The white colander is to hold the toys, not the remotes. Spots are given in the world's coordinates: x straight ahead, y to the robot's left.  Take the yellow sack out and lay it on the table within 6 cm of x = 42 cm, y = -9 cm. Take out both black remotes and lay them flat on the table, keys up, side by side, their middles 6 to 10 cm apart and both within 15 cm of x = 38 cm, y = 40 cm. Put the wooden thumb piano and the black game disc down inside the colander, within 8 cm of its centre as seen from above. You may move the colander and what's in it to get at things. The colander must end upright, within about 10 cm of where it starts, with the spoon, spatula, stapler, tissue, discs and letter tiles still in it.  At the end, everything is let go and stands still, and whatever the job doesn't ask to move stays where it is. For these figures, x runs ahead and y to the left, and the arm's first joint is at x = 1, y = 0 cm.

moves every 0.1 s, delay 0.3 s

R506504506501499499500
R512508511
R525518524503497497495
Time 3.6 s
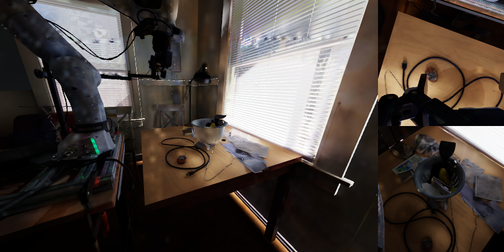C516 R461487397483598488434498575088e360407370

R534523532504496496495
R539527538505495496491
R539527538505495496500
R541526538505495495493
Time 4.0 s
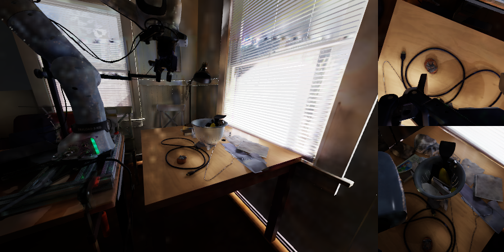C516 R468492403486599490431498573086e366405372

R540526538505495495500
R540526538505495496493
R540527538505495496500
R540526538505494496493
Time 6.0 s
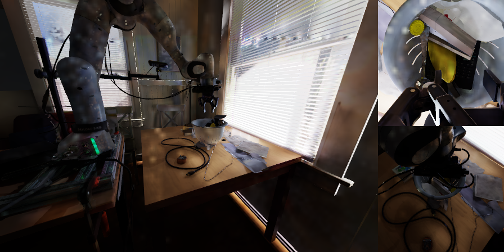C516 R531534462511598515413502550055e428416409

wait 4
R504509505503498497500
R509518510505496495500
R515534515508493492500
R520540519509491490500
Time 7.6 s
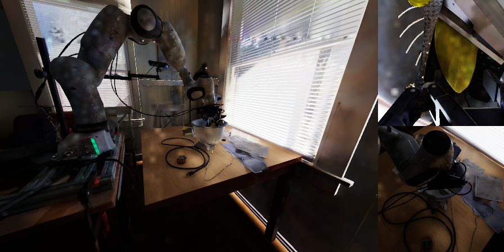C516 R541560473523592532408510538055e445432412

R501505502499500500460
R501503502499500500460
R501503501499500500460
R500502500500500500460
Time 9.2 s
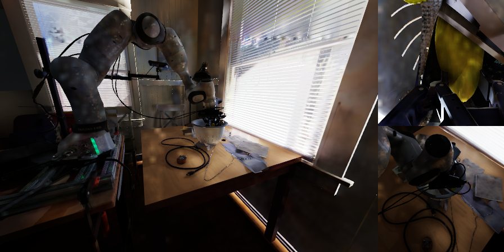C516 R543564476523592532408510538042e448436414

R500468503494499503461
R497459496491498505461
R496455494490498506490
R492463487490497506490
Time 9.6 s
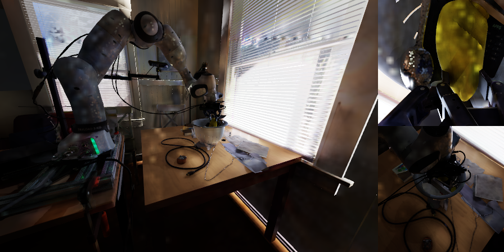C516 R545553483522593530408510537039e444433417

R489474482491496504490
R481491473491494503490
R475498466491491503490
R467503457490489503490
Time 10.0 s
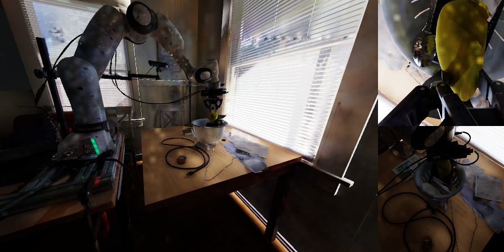C516 R543537480514597518405508531039e438427417

R464505452489488502490
R461507450489488502490
R462507451489488503490
R464507451489488503490
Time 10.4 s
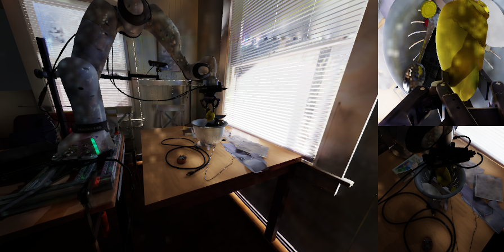C516 R532537465508600506402507516039e432420413

R463508451489488503490
R463517456490486502490
R465524459491485501490
R470537467495482500490
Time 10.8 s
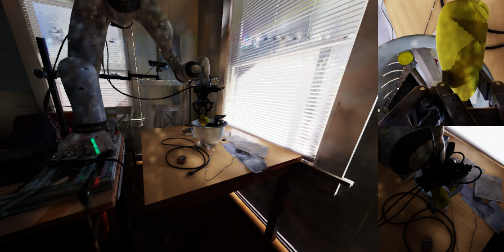C516 R517541445503599491400503497039e425414407

R472543472499479500490
R475549477501478500490
R478552480501479499490
R484551486501483499490
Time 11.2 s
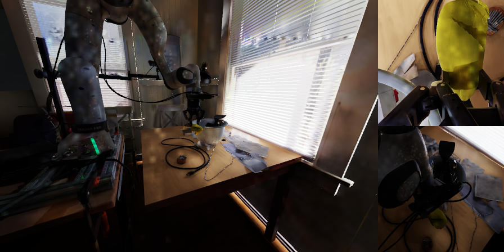C516 R504553430505598481404499472039e422411405

R487549489501487499490
R495541494500493500490
R498536498
R502525502
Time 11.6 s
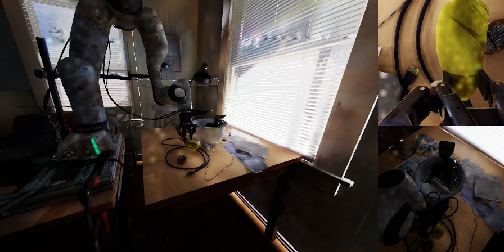C516 R494577422510598485417500444039e431418409

R501518501
R500510499
R500507499
R500503500500501499514
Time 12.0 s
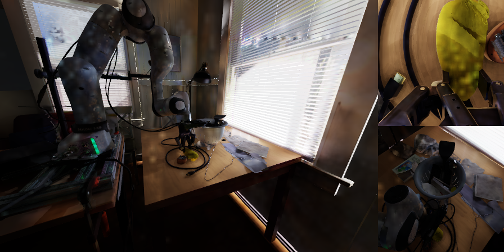C516 R494588421510598485418500443039e439426414

R500501500500501499512
R500499500500500500511
R499499499500500500506
hold
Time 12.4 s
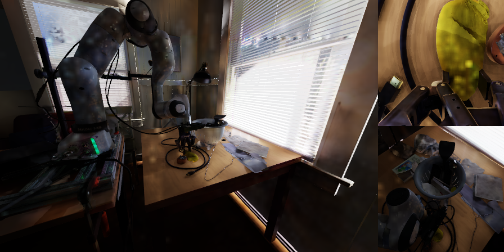C516 R494591421511598485418500443044e441429416

hold
hold
hold
hold
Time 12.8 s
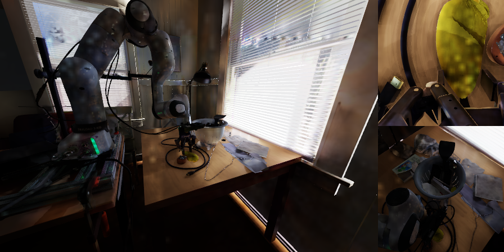C516 R494591421511598485418500443050e440429416

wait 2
R501489501
R501478502
R503460504500501501500
R504452506501503501500
R508451512508512501494
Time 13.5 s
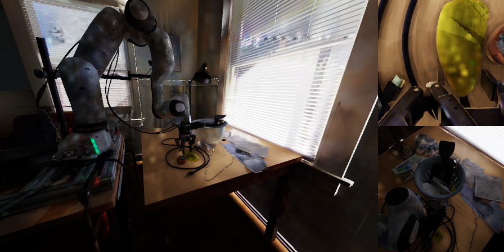C516 R494589422511598485418501443050e439427415

R509455517513521501494
R512459520516523501489
R513458522515523501494
R514462525516523501487
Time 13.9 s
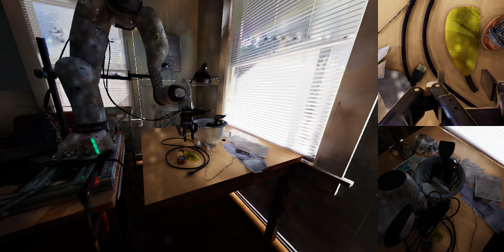C516 R497569426511599491411505455046e428415404

R517467525516523502492
R524476527515522501491
R528482530514520501500
R535494537514520500492
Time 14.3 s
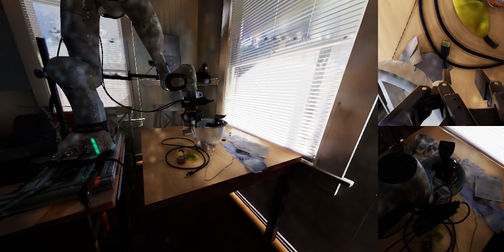C516 R504552434511599509401512492033e421409397

R542503540514520500494
R545510540513519500486
R543510539512518501491
R536508532510515500492
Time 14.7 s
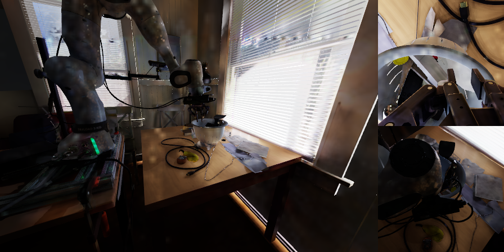C516 R519546449518595527405509530021e426412399

R530507528508512500500
R521505520506509500500
R517503516505506500500
R511502510504504500500
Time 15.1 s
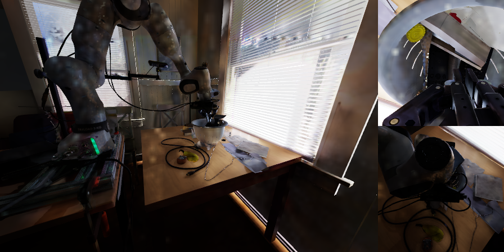C516 R533550461524591534413504550012e437420402

R508503507503503500500
R504501504
R502500502
hold
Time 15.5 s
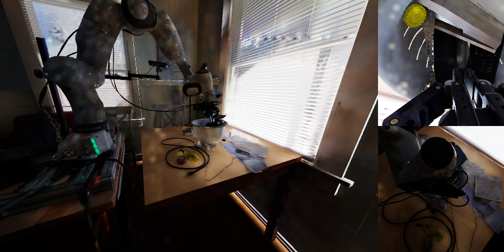C516 R539551466527588538418501558012e442425404

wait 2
R504511507
R508521512
R511529515
R512527514
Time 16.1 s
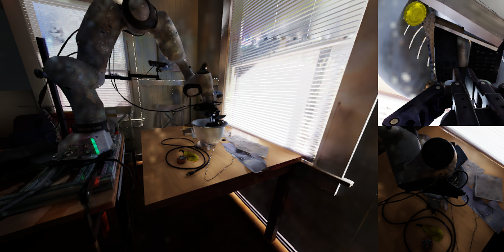C516 R540552467527588538418500558012e444427405

R508516508
R506508504
R504502499499500500512
R505501499500500500512
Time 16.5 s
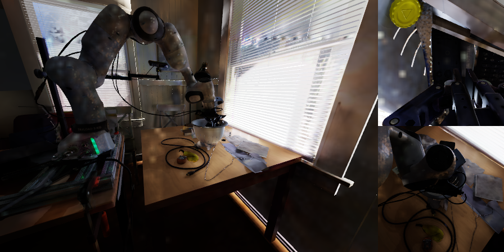C516 R543562472527588538418500558012e449434408

R506502498500500500522
R506502498500500500513
R506502498500500500524
R505502499500500500515
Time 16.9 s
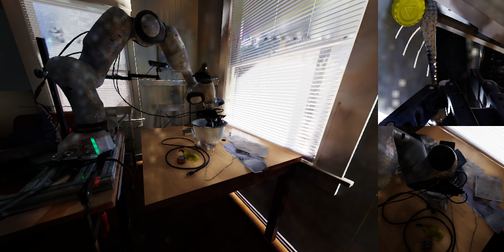C516 R545563472528588538419501558024e450436409

R506502498500500500524
R506502497500500500516
R504500498500500501511
R502499499500499501506
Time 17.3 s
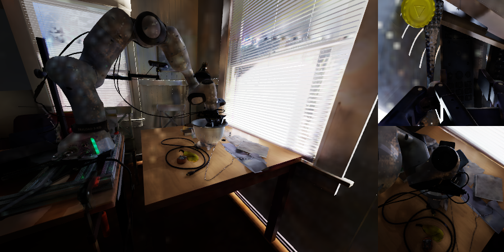C516 R547564471528588538419501558046e451437408

R499490501498502497500
R497482502496506494500
R494478506494508492500
R495481509494508493500
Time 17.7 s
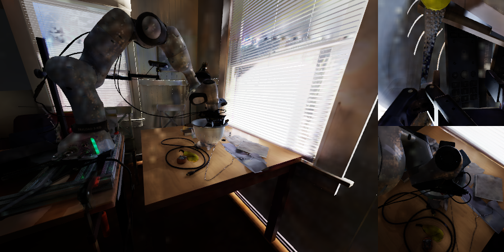C516 R549563470528588538419501559060e450437409

R501489507495507494500
R503496506496505496500
R503499505497504497500
R504499505498503497500
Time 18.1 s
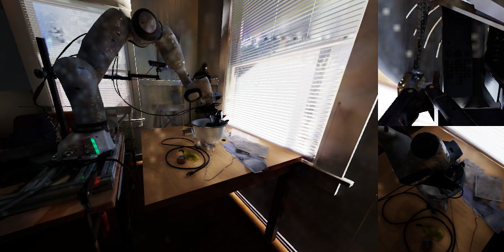C516 R547555474541587529426513566060e443432418

R503498506498502497500
R503498506498503497500
R503498506498503497500
R502499505
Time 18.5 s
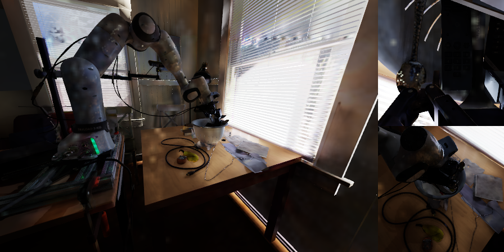C516 R548554477546586523431519569060e438433426

hold
R503500497
hold
hold
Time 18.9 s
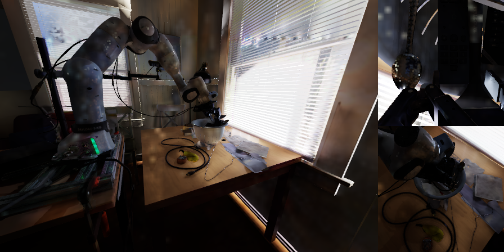C516 R549553478549585520433522571060e436434430

hold
hold
hold
R504507501
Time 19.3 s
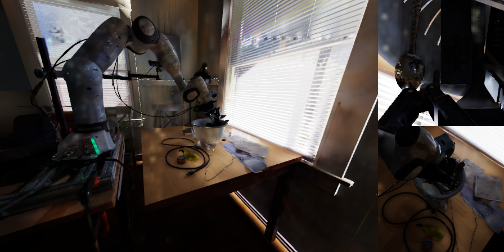C516 R549553478549585520433522571060e436435431

R508513502500501500500
R511517504500502499500
R510515505
R507509504
R505506501
R503503500500501500460
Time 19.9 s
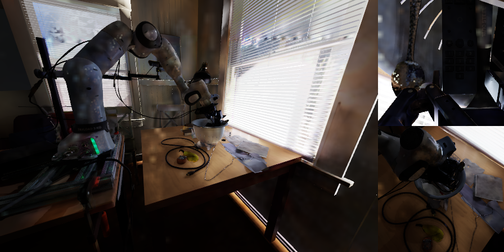C516 R552558479550585519434522572060e438439432

R501503500500501500460
R500502500500501500460
R500502499500501500460
R499502501500500500460
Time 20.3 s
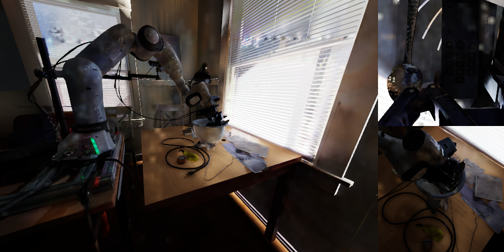C516 R554560480550584519434523572052e440442433

R499502501500500500460
R499502501500500500460
R499502501
R499502501
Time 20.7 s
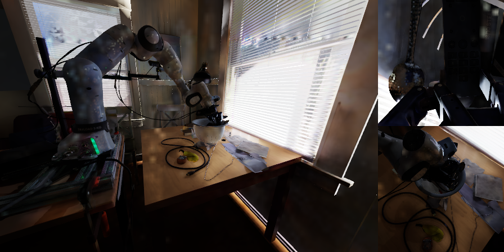C516 R554560479550584519435523572044e440442433

R499502501
R500495504
R500487506
R504476513502500499490
R506468516504500497490
R508466517506500496490
R508466517506500496490
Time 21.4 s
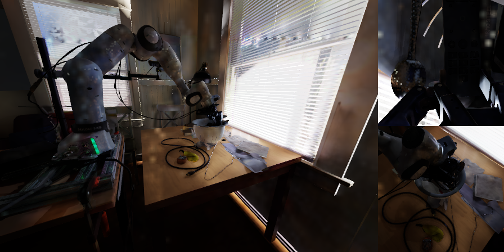C516 R554557481551584519435523572044e439441434

R504461512504500498490
R499455507502500499490
R492451500499499505490
R489452496497498510490
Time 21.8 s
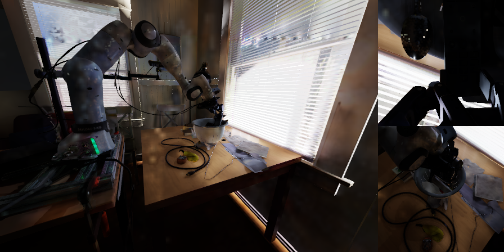C516 R558542489555579526436521574044e435435432

R488462496496498513490
R488471499496499512490
R481491505495507514490
R476499508494514517490
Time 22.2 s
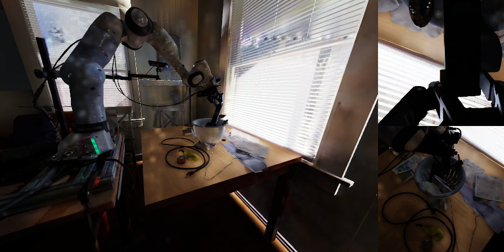C516 R555525489547584525432516572044e429428429

R470506512492517519490
R469510512492518520490
R468514510493519519490
R468514511495518518490
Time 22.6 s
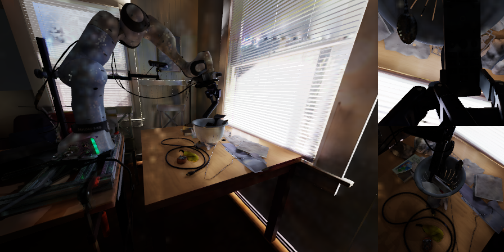C516 R544522492525596513442505581044e427427431

R461519513498519514490
R455524515499521511490
R449528515500521509490
R448528514500521509490
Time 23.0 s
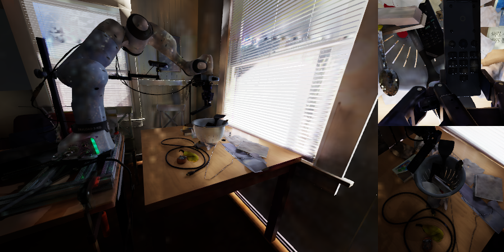C516 R531528496504600502463500593044e428432436

R451526512500522509490
R451527513500522509490
R450528515501522509490
R450529514501522509490
